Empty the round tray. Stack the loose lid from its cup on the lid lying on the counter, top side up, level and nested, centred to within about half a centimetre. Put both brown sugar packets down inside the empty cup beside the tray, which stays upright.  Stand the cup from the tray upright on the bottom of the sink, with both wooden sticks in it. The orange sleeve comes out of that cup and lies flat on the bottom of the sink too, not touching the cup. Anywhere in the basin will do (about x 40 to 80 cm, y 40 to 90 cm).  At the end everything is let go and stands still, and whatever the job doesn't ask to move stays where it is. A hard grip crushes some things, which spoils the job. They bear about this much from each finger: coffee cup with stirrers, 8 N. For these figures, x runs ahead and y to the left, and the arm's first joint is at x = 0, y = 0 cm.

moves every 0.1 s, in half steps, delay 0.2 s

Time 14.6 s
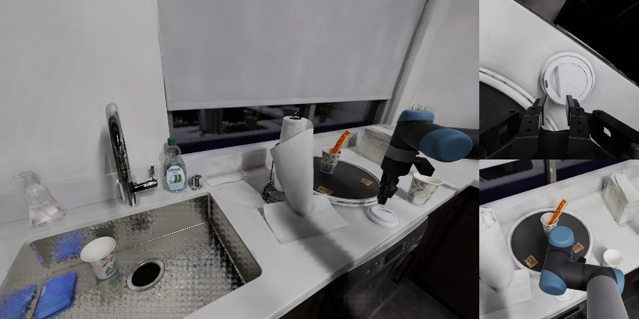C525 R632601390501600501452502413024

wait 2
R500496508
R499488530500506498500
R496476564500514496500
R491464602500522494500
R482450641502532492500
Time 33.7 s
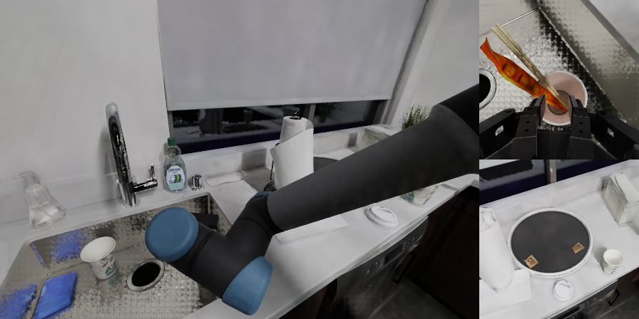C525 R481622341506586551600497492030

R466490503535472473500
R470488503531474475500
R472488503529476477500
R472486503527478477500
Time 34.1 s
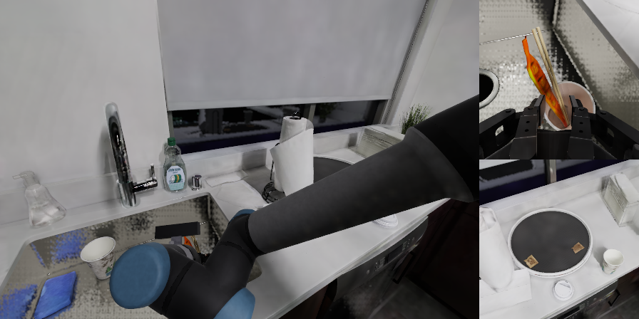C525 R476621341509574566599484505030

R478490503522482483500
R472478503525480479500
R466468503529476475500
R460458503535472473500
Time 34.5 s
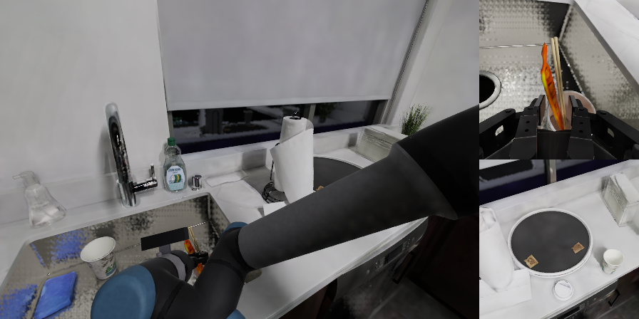C525 R473619342509566575596474511030

R458452503539470471500
R466462503529476477500
R478474501522484483500
R488486500512492490500
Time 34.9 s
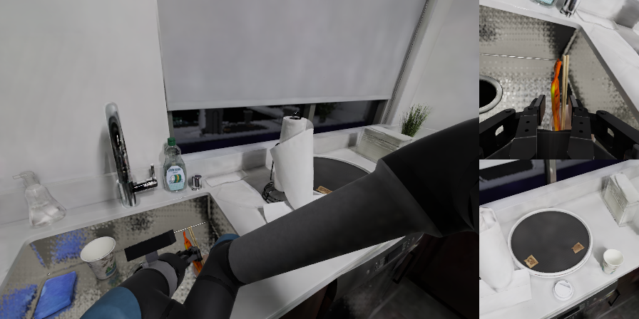C525 R468615342506554584591463518030

R494494500506496494500
hold
hold
hold
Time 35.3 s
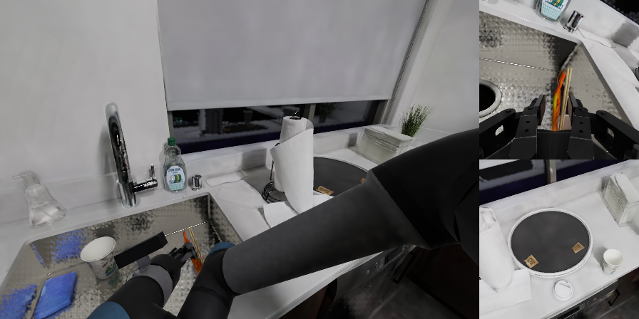C525 R466612342504548588588457519030

hold
hold
hold
R500512516502506504500
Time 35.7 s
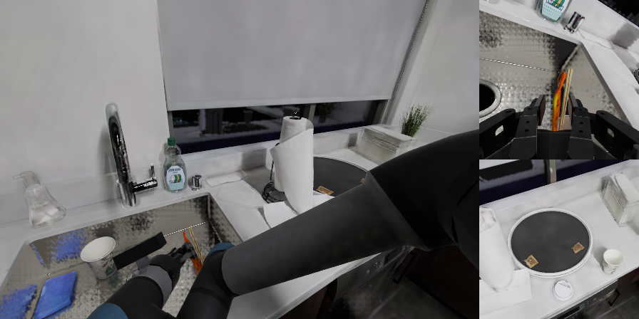C525 R466612342505547588588456519030

R503530548504518512500
R504540566506522514500
R506536562506520512500
R505526546504516508500
R505516530502510504500
R504508518502506502500
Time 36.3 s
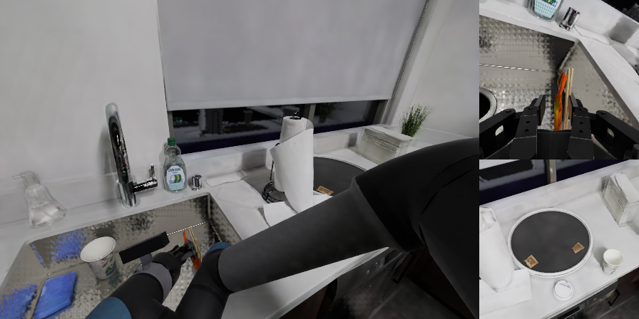C525 R466616348508546588591459513030

R504504512
R504502508
R504502506
R502500504
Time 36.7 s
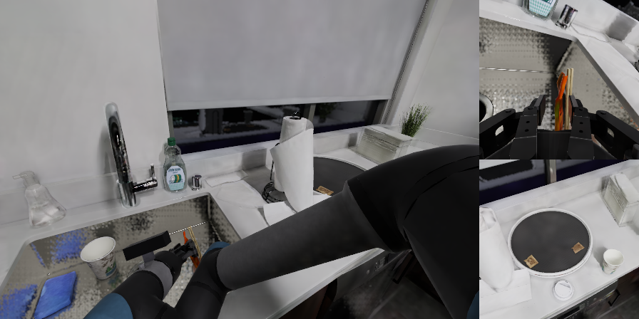C525 R466617350510545589591461509030

hold
hold
hold
hold
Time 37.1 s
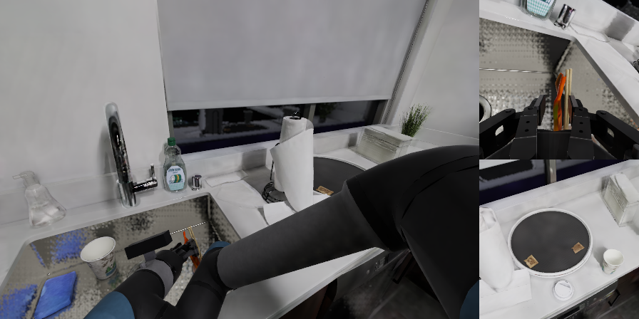C525 R466617351511545589592461509030

R500500498500500500470
R500500498500500500470
R500500498500500500470
hold
R500498498500500500485
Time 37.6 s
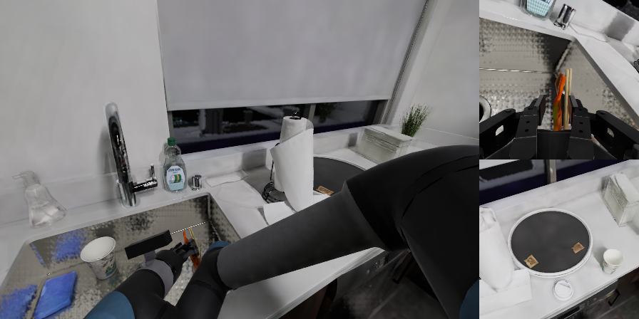C525 R467617351511545589591461509022

R500498498500498500493
R500498498500498500493
R500498498500498500493
R498500498
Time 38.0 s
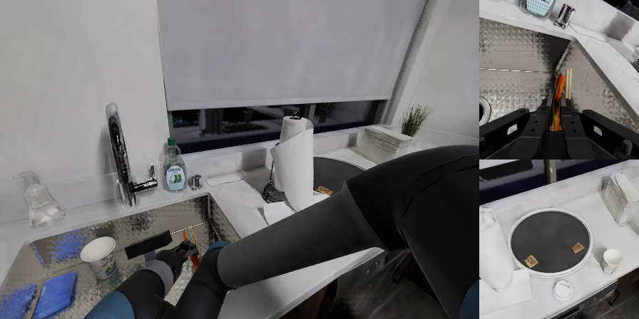C525 R467617351511545589591461509007

R498500500
hold
hold
R490480504
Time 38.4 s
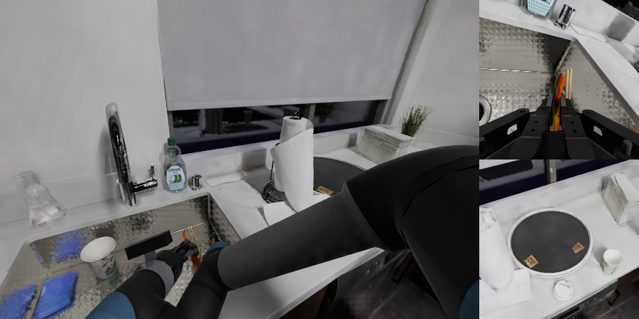C525 R467617351510545589591460509007

R482462510
R469432519
R459404525
R450378517
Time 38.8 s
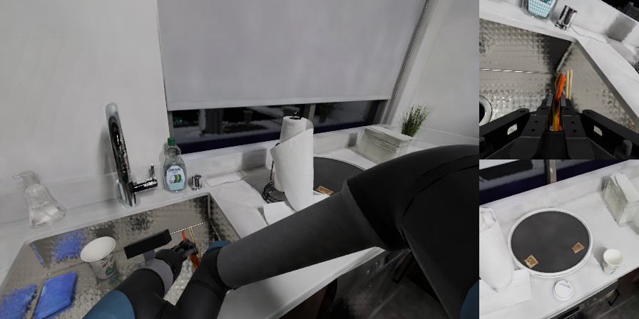C525 R466616351510545589591460510007

R448358509
R450348489
R453342471
R459348459
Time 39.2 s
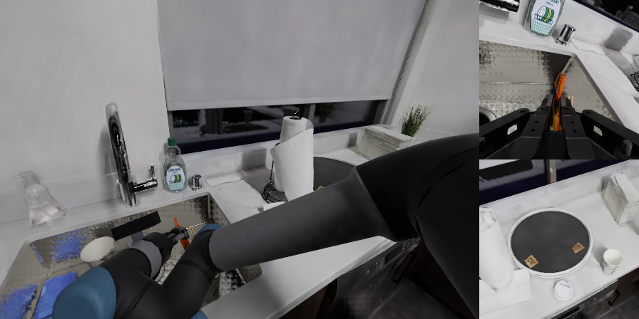C525 R460604353510545589591460510007

R463358453
R473392465
R483424474
R492452486
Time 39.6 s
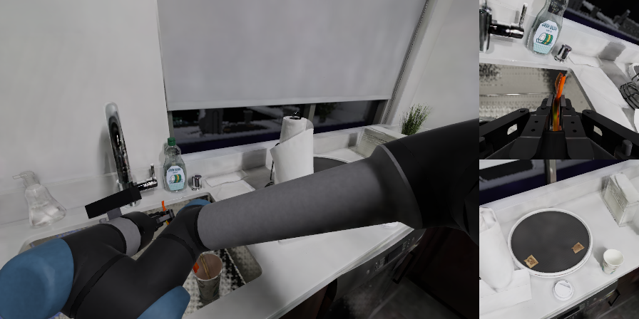C525 R455588349510545589591460510007

R496472494
R498480498
R498486500
R498488500
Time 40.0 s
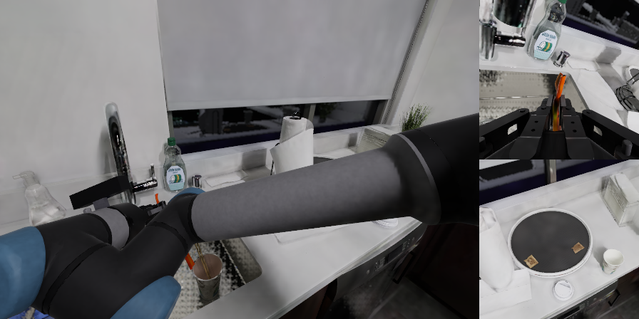C525 R453582346510545589591460510007

R500492500
R500496500
hold
hold
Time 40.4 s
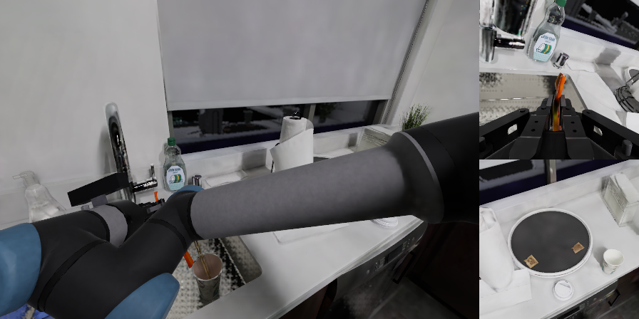C525 R453580346510545589591460509007

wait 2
R500510500498502502493
R498530500492504510493
R496560502482508518493
R494598500473512531493
R492636500461518543493
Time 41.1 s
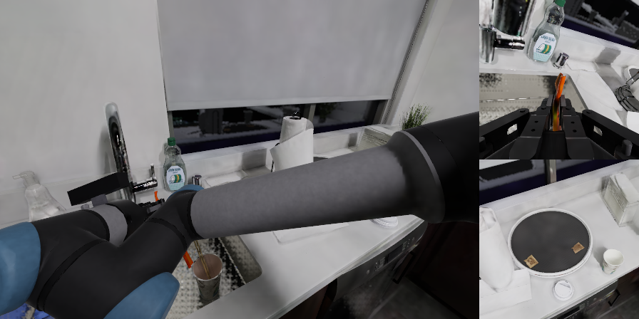C525 R453580346510546588592462509007

R492674494449526553493
R492702484440536562493
R491720472432544566493
R493728458424554568493
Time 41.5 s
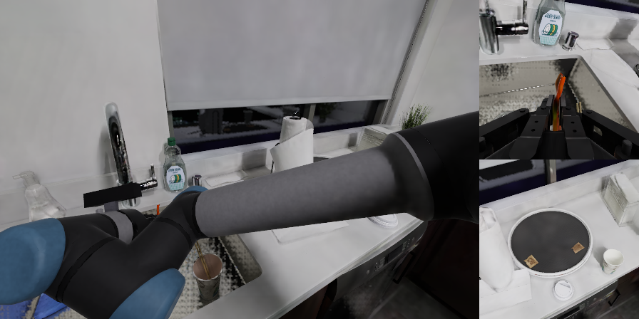C525 R452593345506559580598480507007

R493728446418564568493
R494720432414570566493
R494706422410576562493
R496686416409580554493
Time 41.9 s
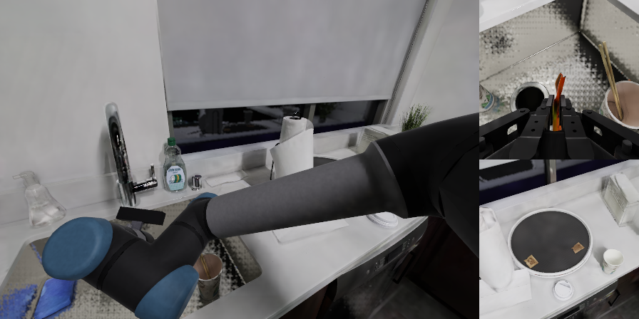C525 R450617341500581558599508489007

R496662412411580546493
R498638414415578538493
R500616420423572530493
R500594428431562524493
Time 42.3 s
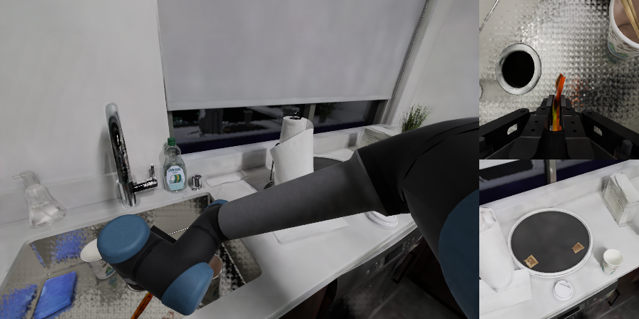C525 R448638331490596527586522453007

R502572442442552516493
R503554458456538511493
R505540474472524505493
R506530486482514502493
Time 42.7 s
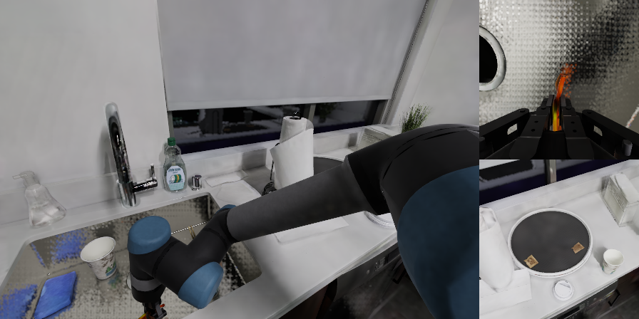C525 R447649322483598502568513428007

R508524494490508500493
R508520498494504498493
R508518500
R508518502
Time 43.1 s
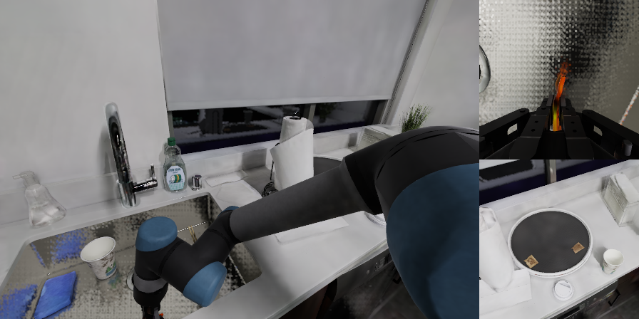C525 R447651319480598494562508422007

R508516502
R506512502
R504506502
hold
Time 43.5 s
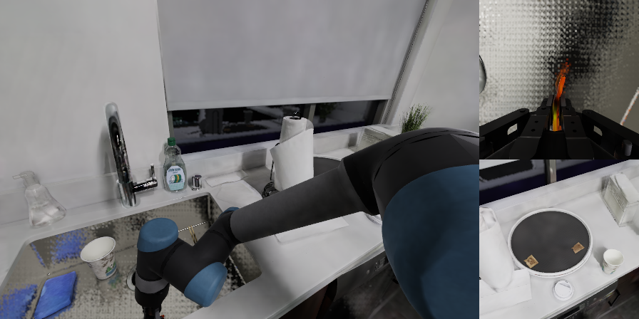C525 R448652319481598493561507421007

hold
hold
hold
hold
